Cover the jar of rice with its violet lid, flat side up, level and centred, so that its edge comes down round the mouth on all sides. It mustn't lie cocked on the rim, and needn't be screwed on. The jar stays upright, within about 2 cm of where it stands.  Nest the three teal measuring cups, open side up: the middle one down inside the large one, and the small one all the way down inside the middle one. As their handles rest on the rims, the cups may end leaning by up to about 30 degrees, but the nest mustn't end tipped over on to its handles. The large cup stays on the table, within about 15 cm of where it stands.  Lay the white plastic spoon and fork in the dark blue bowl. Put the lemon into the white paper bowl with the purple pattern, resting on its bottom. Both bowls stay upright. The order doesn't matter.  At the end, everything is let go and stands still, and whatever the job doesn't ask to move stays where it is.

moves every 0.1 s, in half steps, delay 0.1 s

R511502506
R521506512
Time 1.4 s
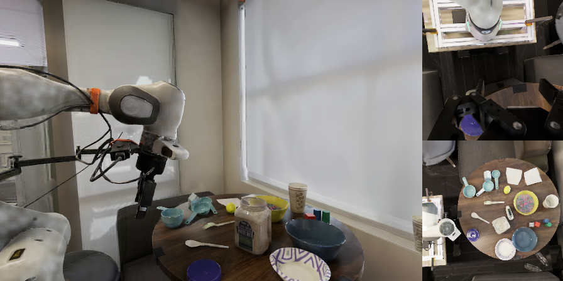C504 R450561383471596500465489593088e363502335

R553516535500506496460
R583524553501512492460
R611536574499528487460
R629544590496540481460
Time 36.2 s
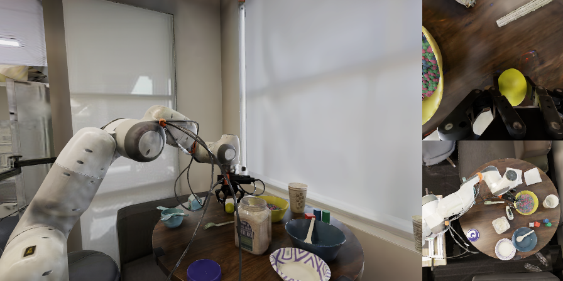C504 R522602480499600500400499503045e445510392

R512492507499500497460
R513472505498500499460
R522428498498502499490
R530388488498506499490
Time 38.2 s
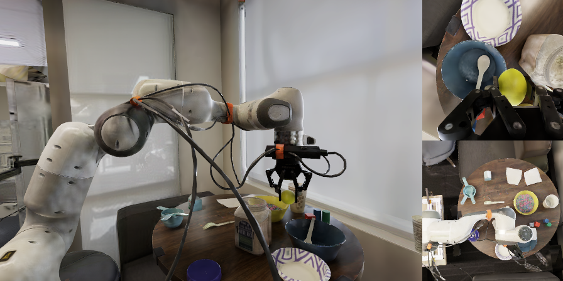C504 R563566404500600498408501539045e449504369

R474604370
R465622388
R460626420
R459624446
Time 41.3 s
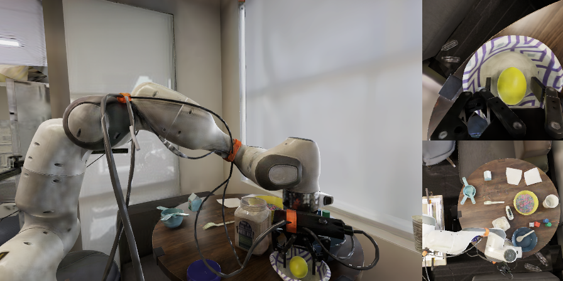C504 R558600377500600500408500539066e444500361

R460400498499500502522
R415384493499500502518
R376380489499500504510
R336412482
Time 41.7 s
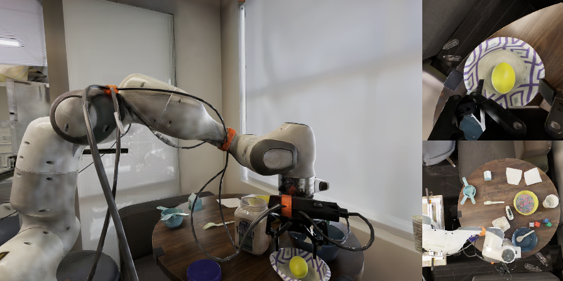C504 R554589377501600501408501538087e437496360

R305446479
R287486475
R279512474
R283534475
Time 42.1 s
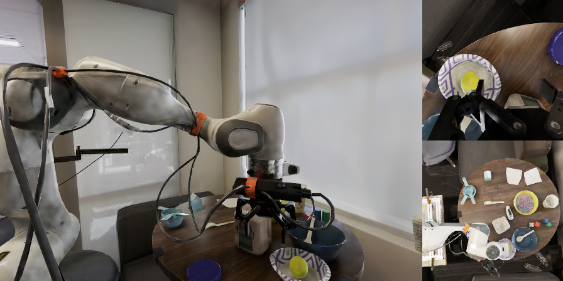C504 R531580375499600501407498537088e415490356

R292546474
R321558477496504494500
R345564480497504492500
R391554482495504492500
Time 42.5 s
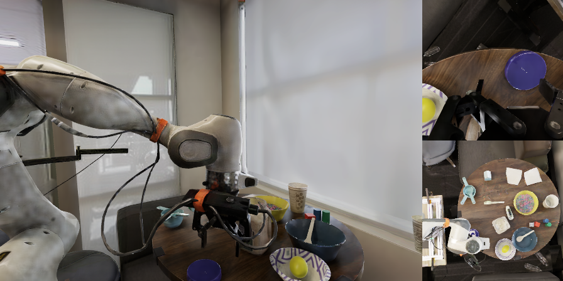C504 R503587373496600502407496536088e392490352

R430542486495506492500
R466522489495506492500
R489506489494506493500
R499496491493506495500
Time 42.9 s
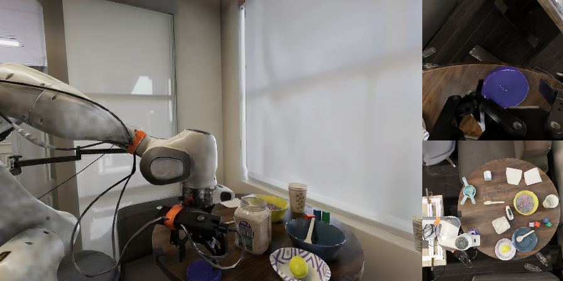C504 R491594372497600503407497536088e380492350

R505492491493506495500
R507490492493506495500
R507490492493506495500
R505492491493504495500
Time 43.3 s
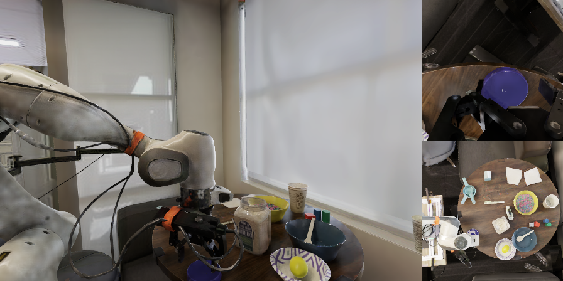C504 R491595372498600502407498537088e379492349

R502492494494502498500
R501494496
hold
hold
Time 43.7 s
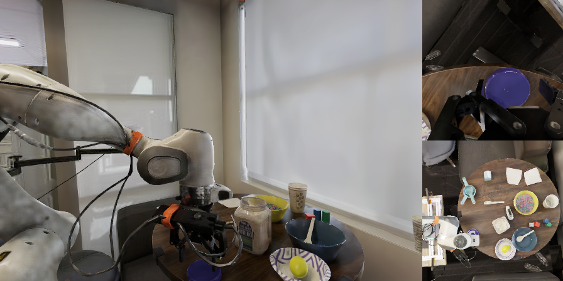C504 R491594371500600500408500538088e378493349

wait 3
R499508497
R499518497
R497538497
R497558497
R502568501
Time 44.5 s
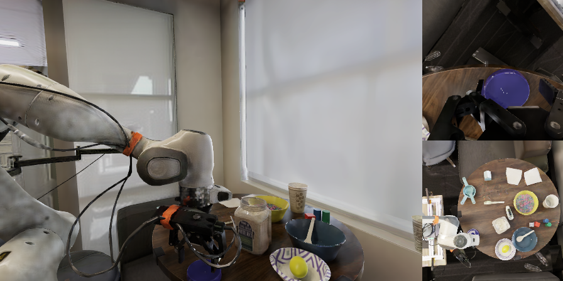C504 R491595371500600500408500538088e379492349

R506572502
R512560513
R519546524
R523528536
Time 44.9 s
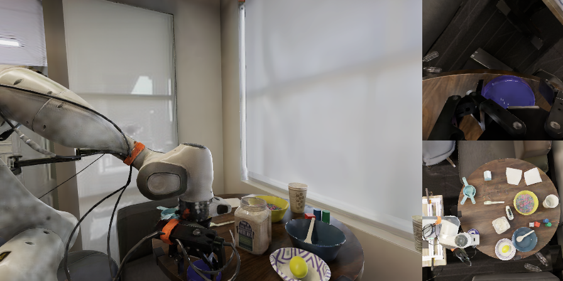C504 R490603371499600499408500538088e382491350

R525518546
R524510543
R524506539
R521506529
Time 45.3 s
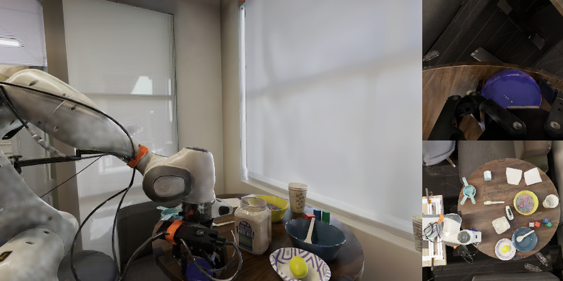C504 R492606376500600498407501538088e386491351

R519506524
R516506519
R514506518
R513506518504502500492
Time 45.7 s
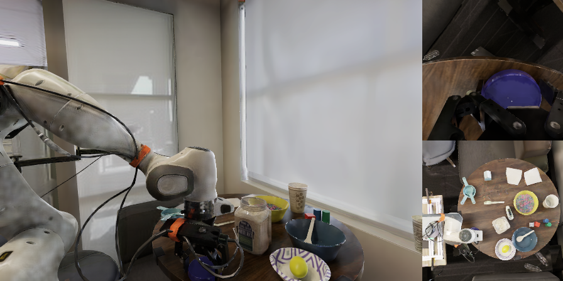C504 R493606377500600498407501538088e388490352

R513506518504502500492
R511508517504502501493
R511508517506502502494
R510490514506502502494
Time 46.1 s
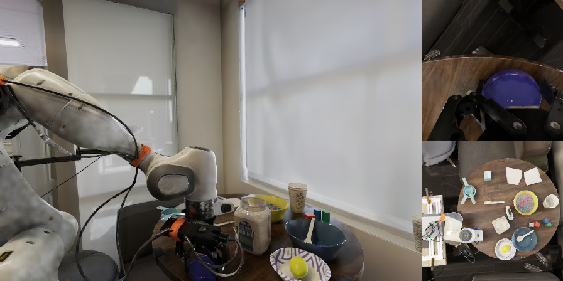C504 R494605378501600498407501538087e388490352

R508472512
R507430509502504501490
R503392508502508501490
R507352511502520501490
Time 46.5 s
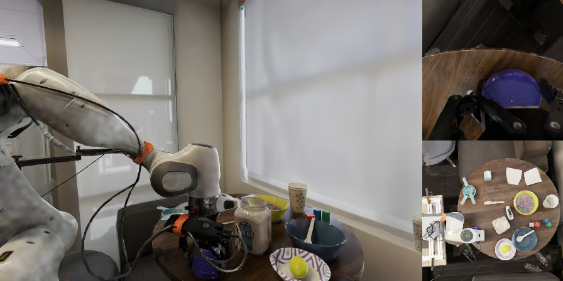C504 R496602380501600500408501539087e389490352

R509326516502528501490
R520320527503536499490
R533326538503542499490
R554352555502546501490
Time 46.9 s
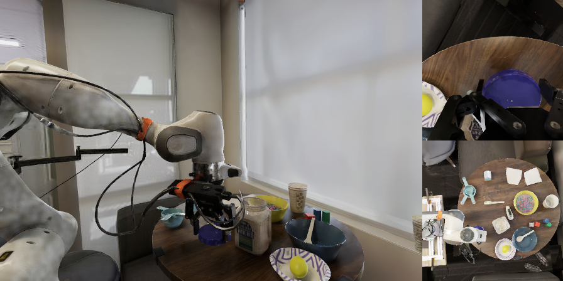C504 R500579384502600501414502552087e386491351

R575374567501550503490
R600416581502546505490
R620448590502544507490
R625488588501534509490
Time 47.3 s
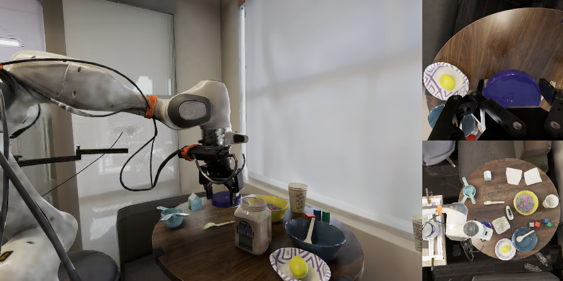C504 R510560395507600502429504570087e392490354

R624514586499526508490
R600532564498516510490
R580538543497510507490
R556530517497504503490
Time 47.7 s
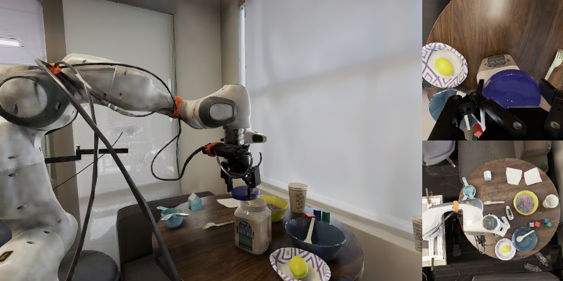C504 R525562409504600503438500578087e411489360

R536518501
R521502491
R510492485494502498490
R506490483494502498490
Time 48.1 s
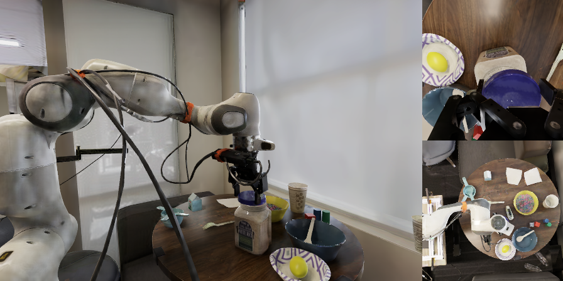C504 R530567413502600504439498579087e419490362

R505492481494500498490
R505494481494500498490
R505494481494500498490
R503494482
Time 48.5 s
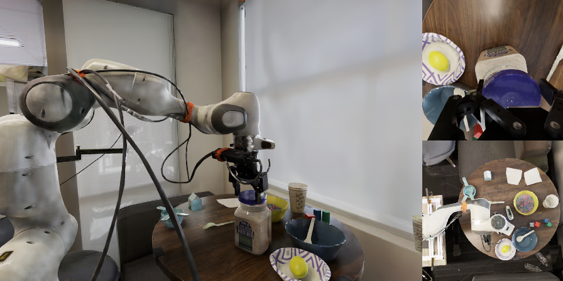C504 R531566413503600503439499579087e419490363

R501496487
R497496490
R495498496
R494498498
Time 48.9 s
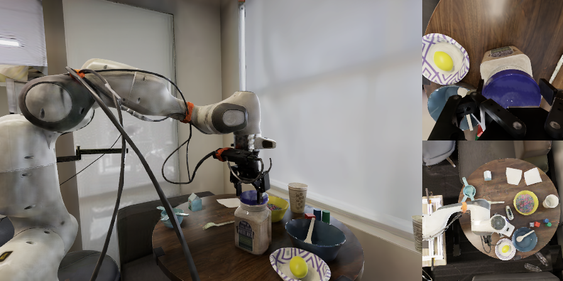C504 R532566411504600502439501579087e419490362

R494498500
R494498498
R494498498
R496498499
R496498499
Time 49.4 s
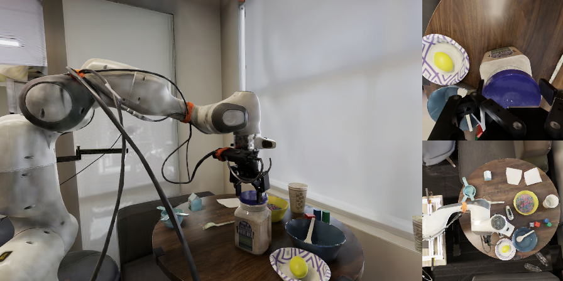C504 R531566411503600502439501579087e419490362

hold
R500504500
R502508501
R504514501499500504490
R506520502
R507526503
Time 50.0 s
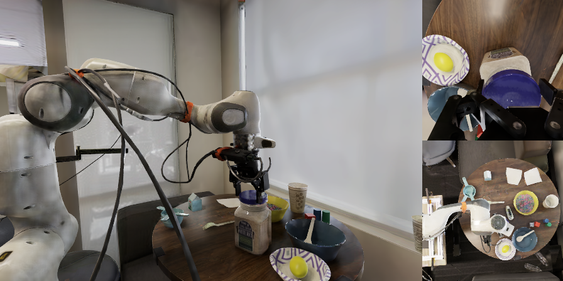C504 R531566411503600501439501579087e419490362

R511530504499500504490
R509532504500500506490
R509532504
R507530505
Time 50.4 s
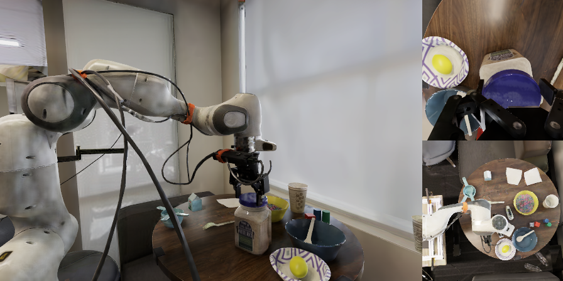C504 R531568410501600501439500579087e420491363

R505528504500500504490
R505522504
R505518504
R505514504
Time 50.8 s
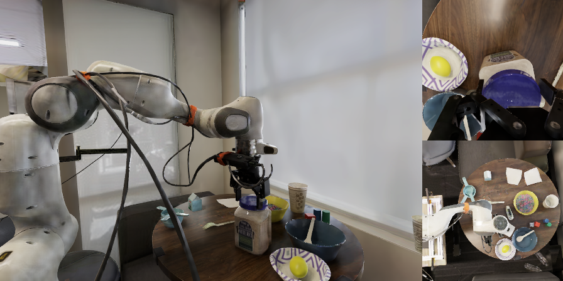C504 R531570410500600500439500579087e421491363

R505512504
R505512504
R505510504
R505510504
R500500500
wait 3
R500500500500500500514
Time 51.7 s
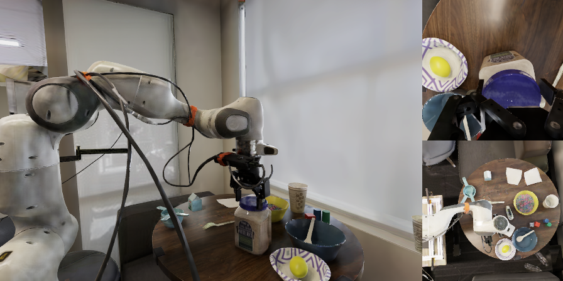C504 R531571410499600500439499579087e422491363

hold
R495500496
R491498495
R482494487
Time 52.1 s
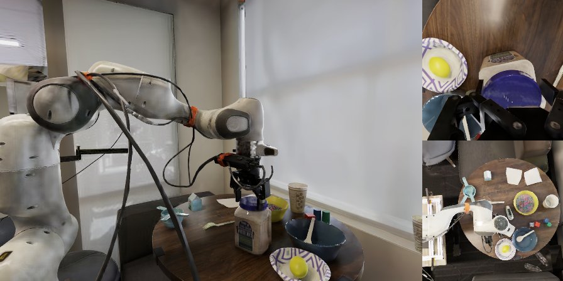C504 R531571410499600500439499579088e422491363

R474488479
R463472473
R456456470
R453430471
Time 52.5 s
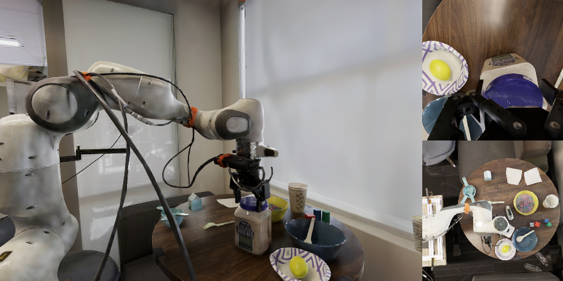C504 R530572409498600500440499580088e421491363

R456412475
R457420488
R461432500
R450452535503504499460
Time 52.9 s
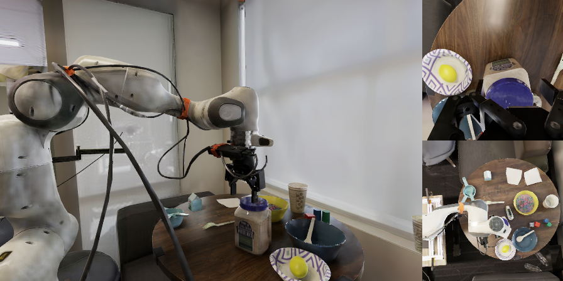C504 R526562406499600499441500580088e415490361

R436466568503512499460
R424496610503522499460
R416520637501532498460
R424554649501532498469
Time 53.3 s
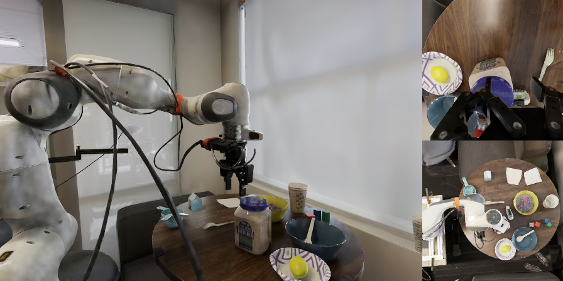C504 R519560415499600500446500584062e413489362

R441580651501530496478
R468606642501520496487
R488624632503514497500
R505630605501508496500
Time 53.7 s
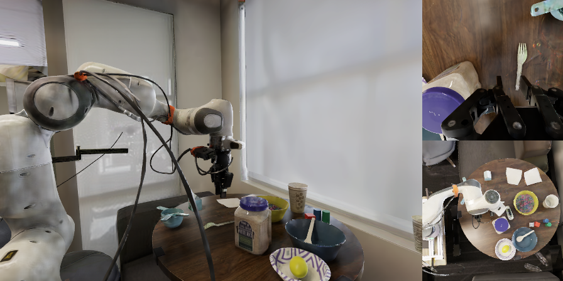C504 R509571438498600500457500590035e415490366

R516628581
R518596549
R515566529
R510528514500500494500
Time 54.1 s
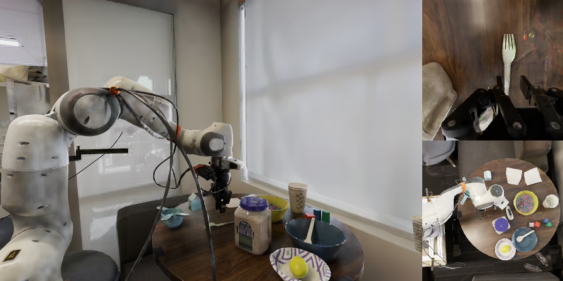C504 R510590449497600500459499591035e425493371

R505502508500500494500
R502490505499500491500
R503486503499500491500
R503486503499500491500
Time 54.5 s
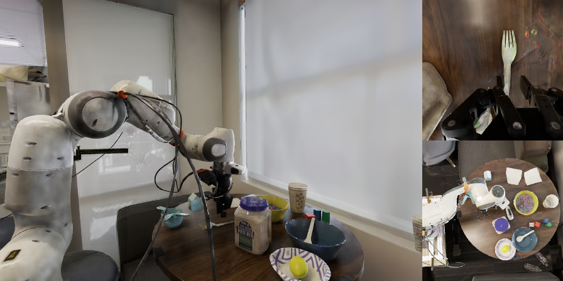C504 R510594450496600500459498591035e428494372

R500486504500500494500
R499488502500500494500
R498488499
R499492497
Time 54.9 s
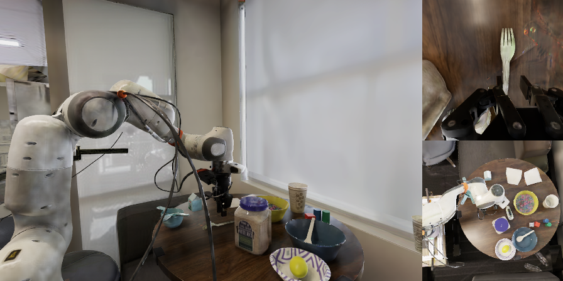C504 R511593451499600500459499591035e427494372

R498496495
R496502494
R496506494
R498506495
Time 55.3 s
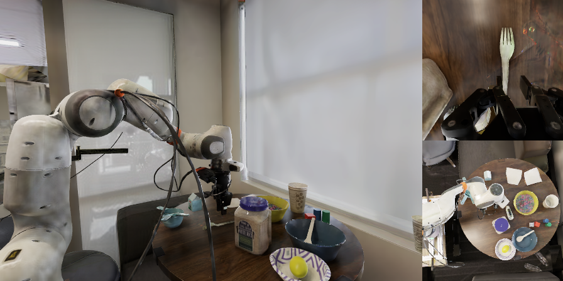C504 R511592451500600500459500591035e426494372

R501504498
hold
hold
hold
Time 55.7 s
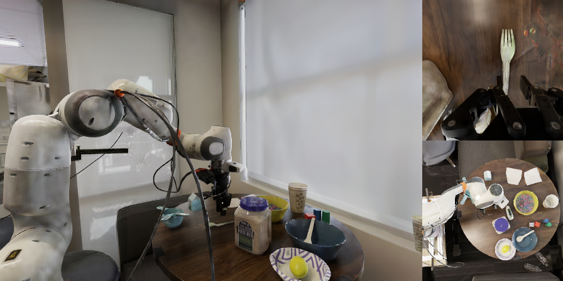C504 R511592451500600500459500591035e426494372

R503506499
R503516499
R502536501
R502552501
R502562501
R503566503
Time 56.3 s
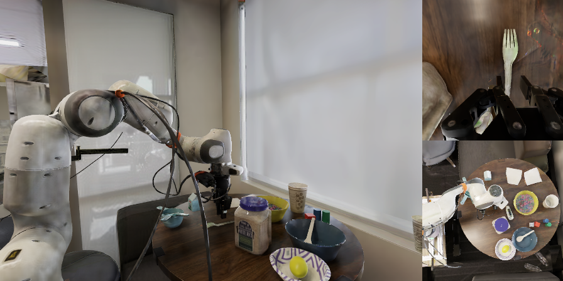C504 R511596450500600500459500591035e426494372

R504556506
R505544508
R505528510499500502464
R505518510499500502464
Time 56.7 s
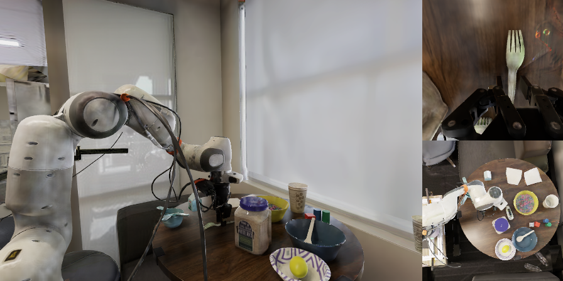C504 R510603450500600500459500591033e428494373

R505512510499500502468
R505510510500498500477
R505510510500498500484
R505512510499498502485
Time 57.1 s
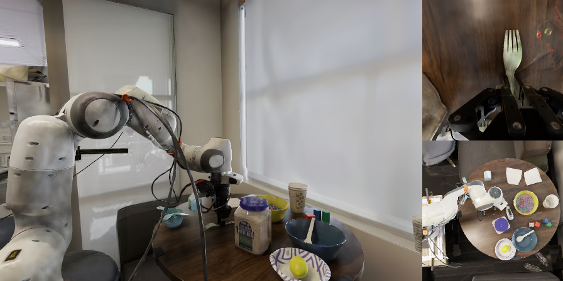C504 R510603450500600500459500591014e428495373

R507492511499500502486
R508472512499500502486
R524432520
R538392525
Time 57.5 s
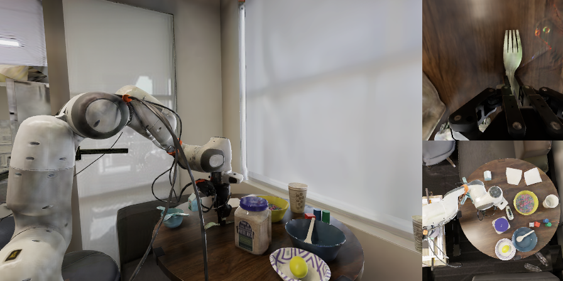C504 R511602451501600500459500591014e429495373

R569366533
R595354538
R630374535499496502490
R655398531502492501490
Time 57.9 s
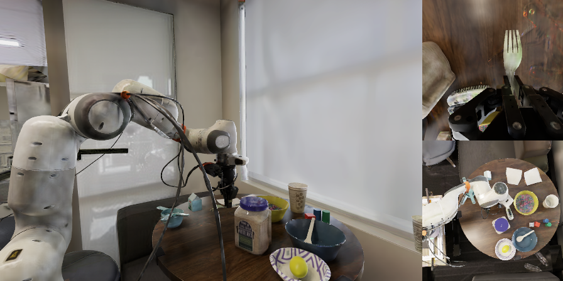C504 R520583455503600501460501592014e431496374

R676434516504482495490
R690458502507474492490
R691482476512464485490
R688494456513460482490
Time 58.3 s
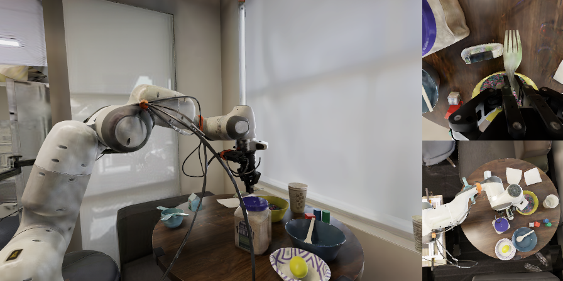C504 R544572456510599504455501589014e443503378

R680504427519456477490
R671510411523454474490
R649520390525454473490
R629526380528454476490
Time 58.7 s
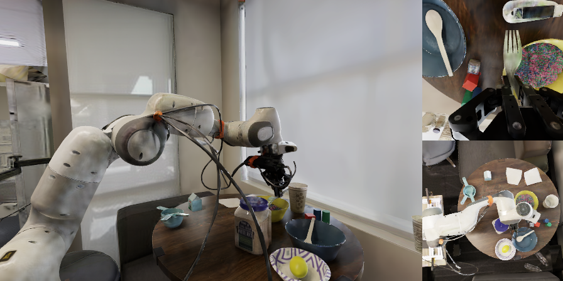C504 R572574444521597514439502579014e453509375

R598536366527458480490
R576542358525462484490
R546548368519470488490
R526550381516476491490
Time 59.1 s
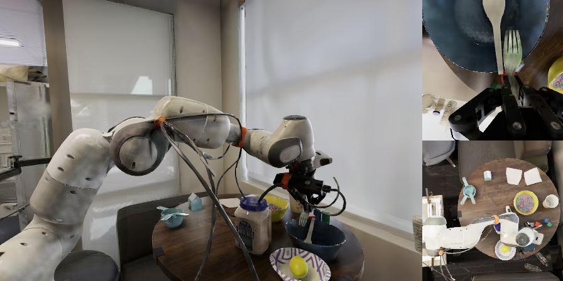C504 R589580422527592528426501568014e458511365

R506552423511484493490
R495550457508488495490
R490538488508492497490
R488526504507492498490
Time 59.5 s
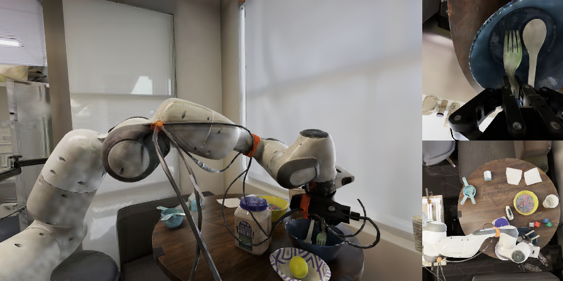C504 R592589408528590532423501564014e460512358

R491508507507494498490
R494498504507494498490
R495492502507494498490
R495490502507494498490
